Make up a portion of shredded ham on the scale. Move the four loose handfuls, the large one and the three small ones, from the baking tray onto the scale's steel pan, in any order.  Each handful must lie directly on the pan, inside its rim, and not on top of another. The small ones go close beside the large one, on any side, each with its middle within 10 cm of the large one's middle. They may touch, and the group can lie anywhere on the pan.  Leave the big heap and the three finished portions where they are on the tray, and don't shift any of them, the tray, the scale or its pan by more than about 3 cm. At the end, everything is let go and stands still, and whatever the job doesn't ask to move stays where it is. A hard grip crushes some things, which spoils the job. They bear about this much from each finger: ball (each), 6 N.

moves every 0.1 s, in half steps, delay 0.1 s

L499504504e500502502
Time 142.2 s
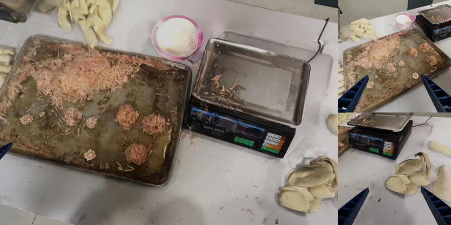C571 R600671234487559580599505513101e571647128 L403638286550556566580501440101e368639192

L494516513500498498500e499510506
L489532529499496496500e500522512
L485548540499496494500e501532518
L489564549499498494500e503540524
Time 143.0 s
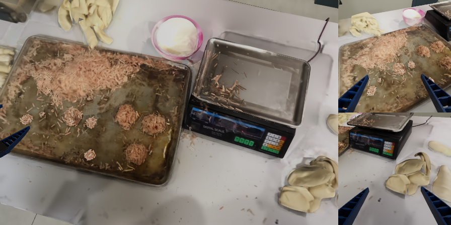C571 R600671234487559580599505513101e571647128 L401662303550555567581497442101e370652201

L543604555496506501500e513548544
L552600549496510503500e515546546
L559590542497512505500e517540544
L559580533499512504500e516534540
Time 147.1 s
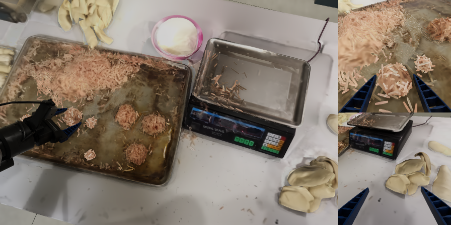C571 R600671234487559580599505513101e571647128 L420704316554560559574500432070e378670212

L498510500
L500500500
L500500500500500500500
hold
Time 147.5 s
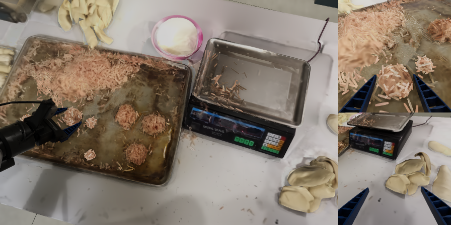C571 R600671234487559580599505513101e571647128 L420704317554560559574500432070e378670212

hold
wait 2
L500500500500500500495
L500500500500500500495
L500500500500500500495
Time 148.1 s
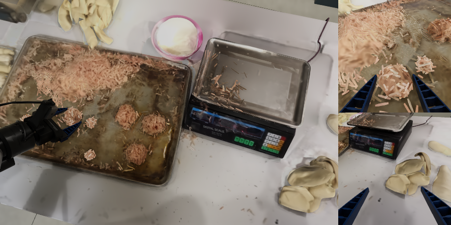C571 R600671234487559580599505513101e571647128 L420704317554560559574500432066e378670212

L500500500500500500495
L500500500500500500495
L500500500500500500495
L500500500500500500495
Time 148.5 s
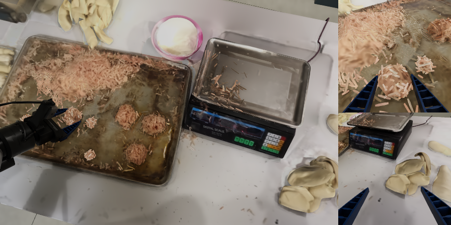C571 R600671234487559580599505513101e571647128 L420704317554560559574500432061e378670212

L500500500500500500495
L504482499500500500495
L506464501500500500508
L528438507
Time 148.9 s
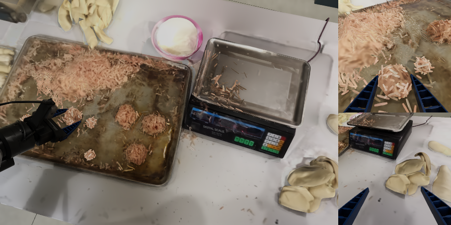C571 R600671234487559580599505513101e571647128 L420701316554560559574500433060e377669214

L551422511
L574420514504504501500
L584426514502506502500
L594434512502510502500
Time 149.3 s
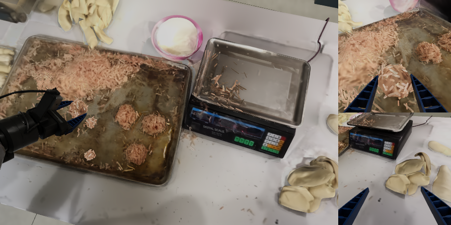C571 R600671234487559580599505513101e571647128 L434686319555560558574499432060e375664222

L595436516502512502500
L596438514502512502500
L596436514502510502500
L596436514502512502500
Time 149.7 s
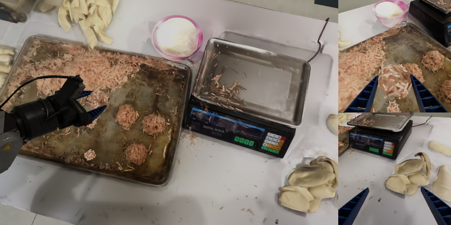C571 R600671234487559580599505513101e571647128 L453674322558560555569499428060e377658239

L597436516502512502500
L595436516502510500500
L595436516502510500500
L595436516502510502500e552446580
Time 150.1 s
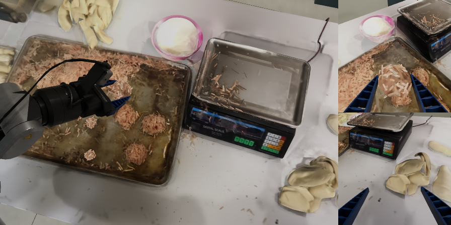C571 R600671234487559580599505513101e571647128 L475661325562561550563499422060e386649258

L596434514502510500500e557442574
L590436513502508500500
L586442514502508500500
L567454509
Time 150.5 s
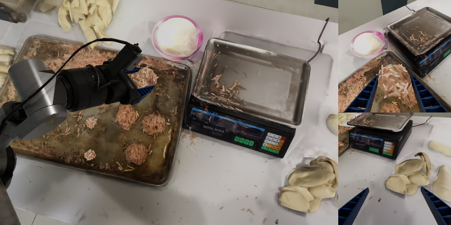C571 R600671234487559580599505513101e571647128 L491650328565560547559500419060e396641269

L546468507e529458523
L521484504e508468509
L503494504
hold
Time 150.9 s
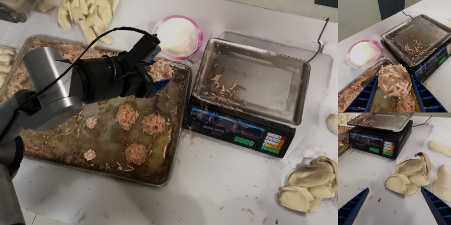C571 R600671234487559580599505513101e571647128 L497646328565560547558500419060e402637274

hold
L511502506e509500504
L542512518495500495500e534508516
L584526533492500489500e564516526
L617544538492500489500e592518531
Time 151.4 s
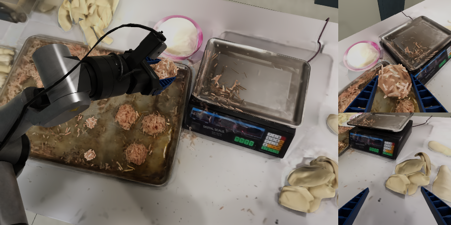C571 R600671234487559580599505513101e571647128 L505649333567559545558496419060e410638276

L643560531493502495500e614516529
L654570517e627510522
L653570503503504506500e624504511
L633566493508506509500e612500501
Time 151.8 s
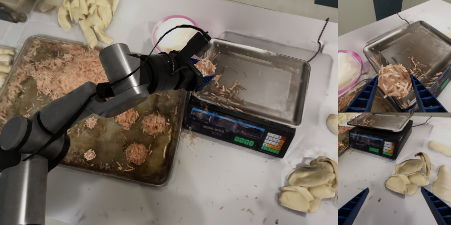C571 R600671234487559580599505513101e571647128 L538665337568559543557495418060e433641280

L604550488510506508500e589498495
L561530490507504507500e554496494
L524510495e522496498
L504500501
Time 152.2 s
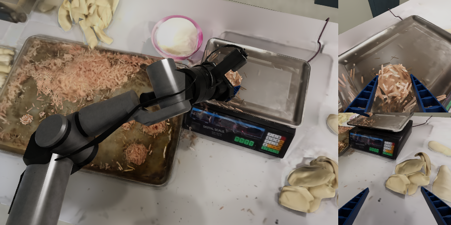C571 R600671234487559580599505513101e571647128 L549670335567560544555500416060e444641280

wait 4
L500502500
L500506500
L500508500
L500510500
